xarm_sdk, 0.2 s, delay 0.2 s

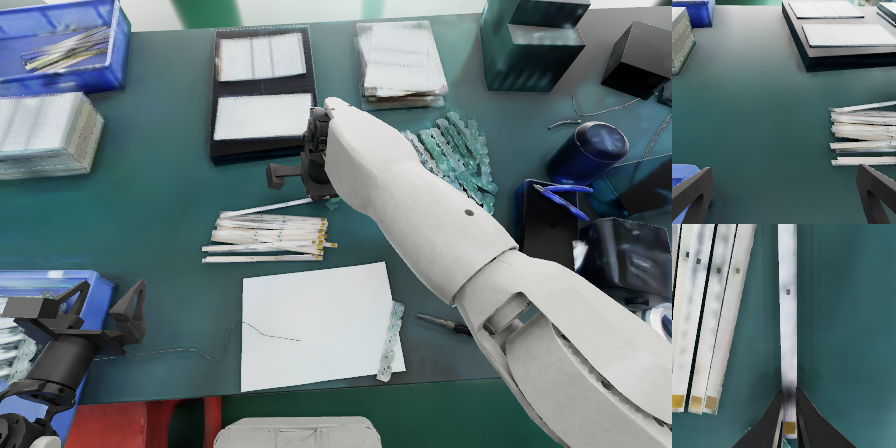R 680 -70 19, -3 18 -98, 98 21 0, 8. L 451 234 134, 94 -3 -35, -3 -100 3, 89. Camera 333 -113 624, 42 0 -91, 0 -100 0
right.set_servo_cartesian([680.2, -70.1, 18.6, 179.8, -10.3, 102.1])
right.set_gripper_position(76)
left.set_servo_cartesian([450.7, 234.1, 133.8, 174.8, -69.5, 3.5])
left.set_gripper_position(842)

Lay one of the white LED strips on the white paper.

right.set_servo_cartesian([661.8, -78.0, 63.0, 179.3, -9.8, 99.1])
right.set_gripper_position(35)
left.set_servo_cartesian([450.7, 236.1, 132.1, 174.8, -69.5, 3.5])
